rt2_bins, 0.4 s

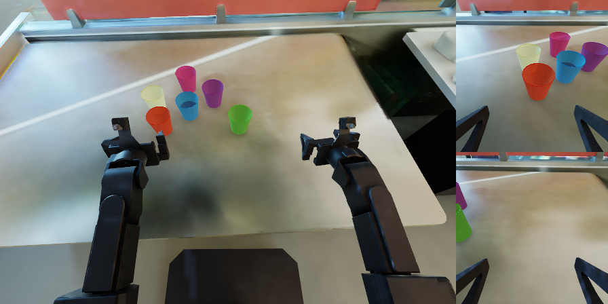R 553 -241 117, 91 13 -39, 14 -99 0, 99. L 533 257 145, 92 10 -38, 11 -99 -1, 99. Base. Camera 219 26 602, 50 0 -87, -1 -100 0

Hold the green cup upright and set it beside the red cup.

0 128 128 128 128 128 128 3 128 128 128 128 128 128 3 143 122 128
